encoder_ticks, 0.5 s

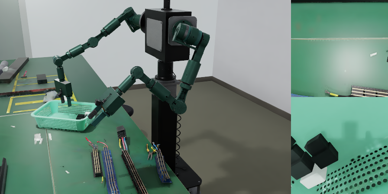R joints -35 83 113 -12 -18 71 -19, 591 -311 145, -8 -4 -100, 39 -92 1, 80. L joints 68 80 -87 -109 3 85 -16, 558 461 339, 74 0 -67, -2 -100 -2, 80. Torso joints 76. Base. Camera 794 1723 907, -34 -87 -34, -93 37 0
1650,2994,3338,1915,1843,2858,1827,80,2821,2961,1054,805,2079,3011,1864,80,76,0,0,2048

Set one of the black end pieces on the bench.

1659,3003,3366,1913,1812,2865,1828,80,2799,2955,1057,787,2072,3051,1864,80,62,0,0,2048
